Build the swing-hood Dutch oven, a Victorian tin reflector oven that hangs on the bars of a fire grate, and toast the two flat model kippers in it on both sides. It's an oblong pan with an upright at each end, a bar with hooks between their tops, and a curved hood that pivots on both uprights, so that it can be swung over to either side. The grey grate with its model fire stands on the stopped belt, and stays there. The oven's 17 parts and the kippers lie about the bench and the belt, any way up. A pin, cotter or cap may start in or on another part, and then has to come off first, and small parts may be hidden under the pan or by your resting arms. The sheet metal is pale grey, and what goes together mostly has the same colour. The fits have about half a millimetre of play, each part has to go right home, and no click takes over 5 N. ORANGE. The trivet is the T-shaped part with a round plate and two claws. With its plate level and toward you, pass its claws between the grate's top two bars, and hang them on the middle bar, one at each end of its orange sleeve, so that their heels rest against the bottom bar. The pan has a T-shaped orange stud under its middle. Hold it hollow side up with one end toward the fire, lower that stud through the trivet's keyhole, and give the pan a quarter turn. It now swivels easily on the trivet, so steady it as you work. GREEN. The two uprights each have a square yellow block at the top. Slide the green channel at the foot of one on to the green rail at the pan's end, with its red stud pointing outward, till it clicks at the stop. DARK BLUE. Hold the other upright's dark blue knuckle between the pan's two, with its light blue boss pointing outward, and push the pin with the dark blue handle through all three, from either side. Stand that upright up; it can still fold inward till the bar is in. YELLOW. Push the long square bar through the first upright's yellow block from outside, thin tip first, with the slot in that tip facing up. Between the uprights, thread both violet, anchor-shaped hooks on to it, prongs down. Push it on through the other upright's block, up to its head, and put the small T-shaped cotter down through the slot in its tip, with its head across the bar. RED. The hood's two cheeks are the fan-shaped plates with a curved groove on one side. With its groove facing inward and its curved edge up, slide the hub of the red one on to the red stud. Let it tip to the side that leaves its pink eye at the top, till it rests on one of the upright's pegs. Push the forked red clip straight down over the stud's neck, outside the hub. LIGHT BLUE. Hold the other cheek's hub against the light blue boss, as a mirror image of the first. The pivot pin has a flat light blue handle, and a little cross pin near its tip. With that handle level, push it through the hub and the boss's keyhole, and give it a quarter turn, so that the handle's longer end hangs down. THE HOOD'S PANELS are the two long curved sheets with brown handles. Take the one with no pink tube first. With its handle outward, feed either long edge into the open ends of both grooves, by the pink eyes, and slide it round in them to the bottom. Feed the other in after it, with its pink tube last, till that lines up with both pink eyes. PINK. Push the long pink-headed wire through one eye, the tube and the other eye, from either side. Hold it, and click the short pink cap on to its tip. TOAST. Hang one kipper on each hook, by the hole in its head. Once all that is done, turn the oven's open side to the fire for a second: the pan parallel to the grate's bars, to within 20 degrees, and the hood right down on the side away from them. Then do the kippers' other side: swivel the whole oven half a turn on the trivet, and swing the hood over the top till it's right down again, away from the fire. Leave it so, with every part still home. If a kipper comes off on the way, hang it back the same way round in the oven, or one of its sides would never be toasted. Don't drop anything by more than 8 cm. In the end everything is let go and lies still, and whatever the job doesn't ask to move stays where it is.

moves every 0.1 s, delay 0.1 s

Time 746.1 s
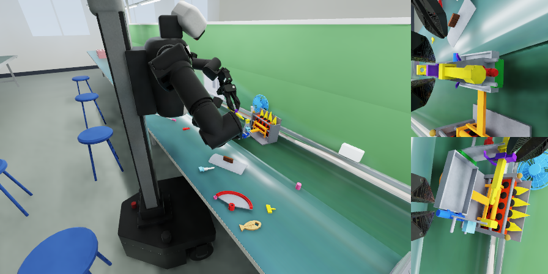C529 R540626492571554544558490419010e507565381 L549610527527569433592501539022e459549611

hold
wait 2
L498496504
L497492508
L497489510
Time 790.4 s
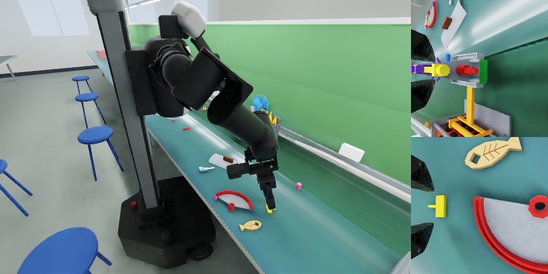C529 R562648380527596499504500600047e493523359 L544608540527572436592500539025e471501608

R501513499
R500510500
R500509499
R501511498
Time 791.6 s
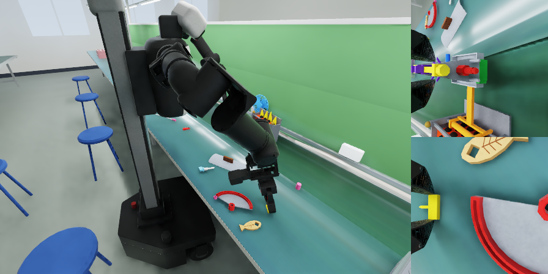C529 R564654380527596498504501600035e496527360 L544608540527572436592500539025e471501608

R498495500
R498489500
R502484500
R505486500
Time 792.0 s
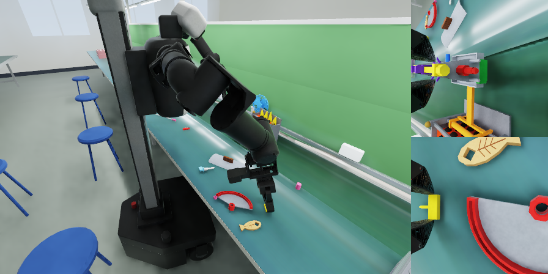C529 R562652380525597498504501600035e495526360 L544608540527572436592500539025e471501608

R505487500
R504485500
R505482500
R504486500
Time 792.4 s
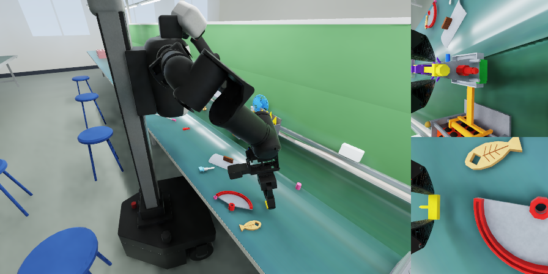C529 R562648380525597498504501600035e494523359 L544608540527572436592500539025e471501608

R504492500
R503497501
R504497500
R504497500
R504498500
R503498500
R502498500
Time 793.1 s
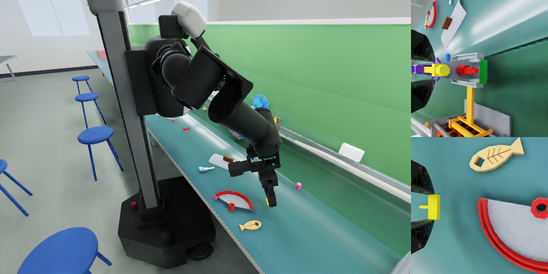C529 R563645380525597498504501600035e493522359 L544608540527572436592500539025e471501608

R502499500
hold
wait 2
L501497495499499499500e501499499
L506489481496497497500e504497497
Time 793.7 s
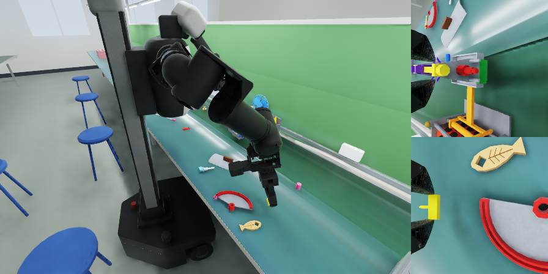C529 R563645380526597498504501600035e493522359 L544608540528571436592500540025e471501608

L511480463492495496500e509494494
L514471450489492495500e514492490
L514466444487488495500e517489487
L511466446486485497500e519488485
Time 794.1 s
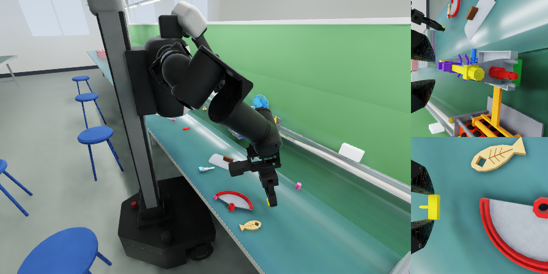C529 R563645380526597498504501600035e493522359 L550598525541560431586500551025e475498605

L508470454488482500500e519488483
L504478465490480504500e519488483
L499486475492480506500e518489482
L496494487496481506500e516490483
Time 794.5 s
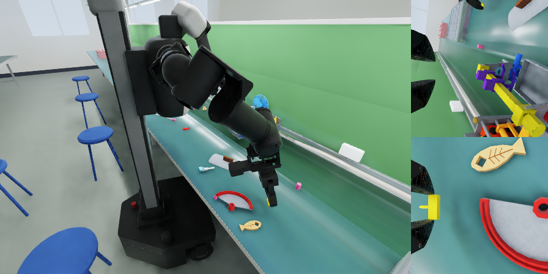C529 R563645380526597498504501600035e493522359 L555587509560550438567511574025e482494599

L493501495499483507500e513492485
L492504499500487506500e510494488
L494502499500493504500e507496492
L497502499e503498496
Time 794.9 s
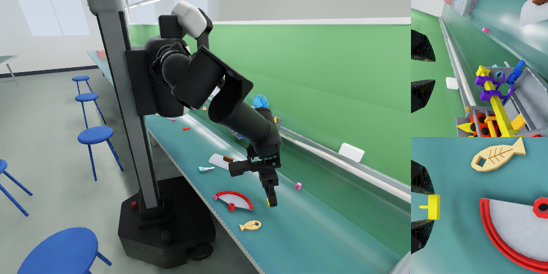C529 R563645380526597498504501600035e493522359 L553587508569554452547518587025e487491594

hold
hold
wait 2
R502500505501501500490e501501500
R509499521504503499490e505505502
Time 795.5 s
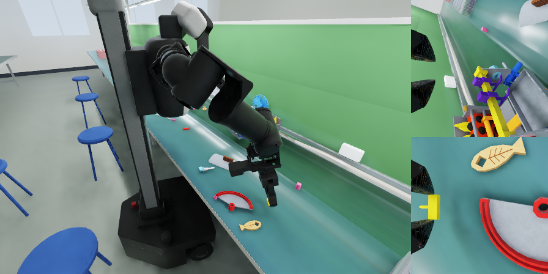C529 R564645380526597498505500600035e493522359 L552588508569555452546518587025e487490593

R516497542508505499490e510512504
R519496562512506500490e515518506
R523491580515508501490e519523509
R522485591517509503490e521527512
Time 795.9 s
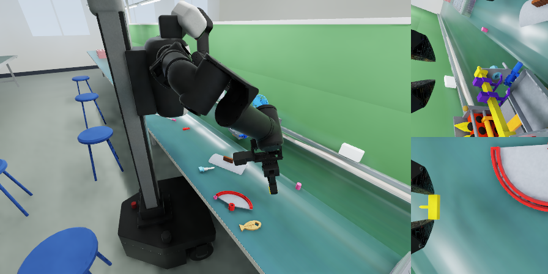C529 R571643399527596508514488598035e498528361 L553588508569555452546518587025e487490593

R518479599520509505490e521529514
R509474602521509508490e520531517
R500469601522508511490e520531519
R493462597522507514490e518530520
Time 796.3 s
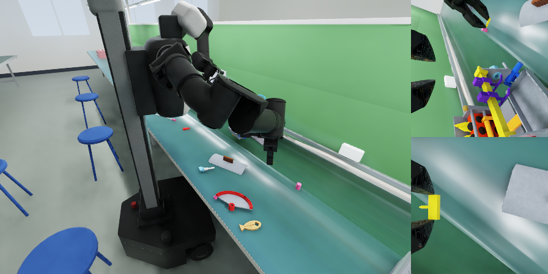C529 R577634439520593532530463588035e506539367 L553588508569555452546518587025e487490593

R488458588521505516490e516529521
R484455579520503515490e513527521
R482458564517501515490e510523519
R481462550514499513490e508519517
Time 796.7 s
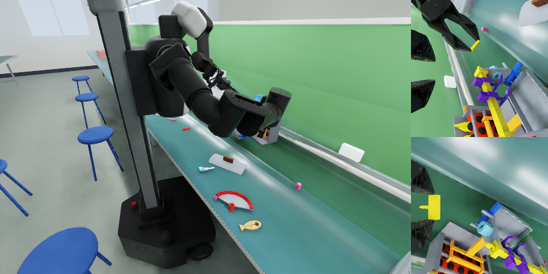C529 R572616474503582557546448572035e513550375 L553588508569555452546518587025e487490593

R486470535510499510490e505514513
R491482520506499506490e503508507
R496494508503500502490e501503503
hold
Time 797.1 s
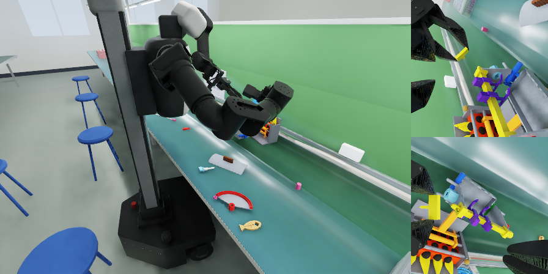C529 R567606487493574567552446566035e515556380 L553588508569555452546518587025e487490593

hold
R498501500
R498501500
hold
hold
